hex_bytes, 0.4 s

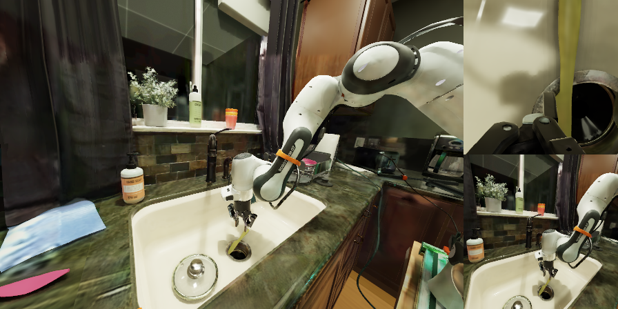R 73 451 559, 7 99 13, 82 2 -57, 45. Camera 305, 1 21 98, 100 -6 0

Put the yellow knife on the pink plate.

7F98009197F4801816802
